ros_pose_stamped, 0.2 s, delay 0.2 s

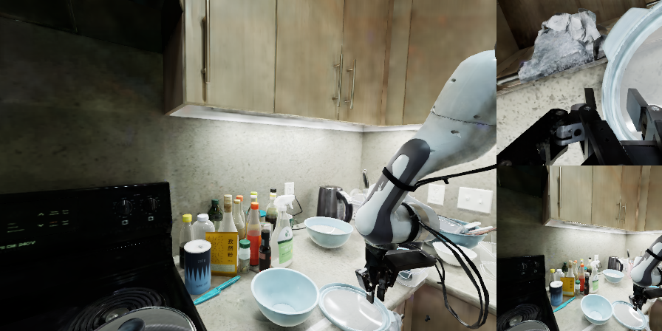R 504 -136 22, 0 0 -100, 23 97 0, 34. Camera 165 480 469, 88 -46 -9, -46 -89 2
pose: {position: {x: 0.5043, y: -0.1358, z: 0.0223}, orientation: {x: 0.115, y: 0.993, z: -0.002, w: 0.000}}
gripper: {position: 0.0343}

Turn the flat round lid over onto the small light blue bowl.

pose: {position: {x: 0.5008, y: -0.1381, z: 0.0737}, orientation: {x: 0.212, y: 0.974, z: 0.074, w: 0.034}}
gripper: {position: 0.0340}
